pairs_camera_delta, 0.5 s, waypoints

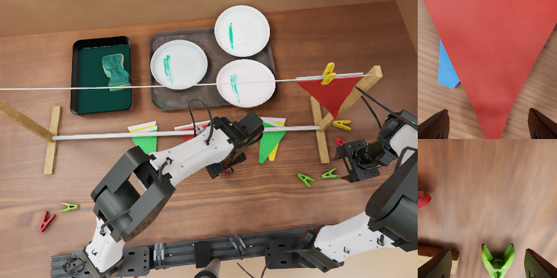R 380 82 843, -19 34 92, 26 92 -29, 52. L 37 72 847, -2 31 95, 86 -48 17, 59. Camera 853, 0 -32 -95

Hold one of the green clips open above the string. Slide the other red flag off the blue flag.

R: position x=-5 y=+12 z=+9 rotation rx=-1.1 ry=-0.2 rz=-1.3 grip=+1 | L: position x=+4 y=+5 z=+12 rotation rx=-0.6 ry=+1.7 rz=+0.8 grip=+1
